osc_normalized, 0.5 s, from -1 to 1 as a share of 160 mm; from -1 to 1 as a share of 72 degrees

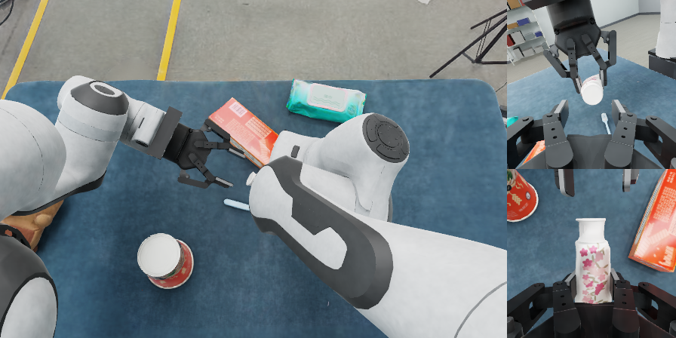R 460 -62 163, 11 32 -94, 95 -31 0, 33. L 496 38 194, -29 -89 -34, -89 38 -25, 52. Camera 216 -6 859, 39 0 -92, 2 -100 1

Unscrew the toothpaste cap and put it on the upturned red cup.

[0.003, 0.001, 0.001, 0.000, 0.000, 0.000, 1.00, 0.003, -0.003, -0.005, 0.001, -0.003, 0.001, -0.23]
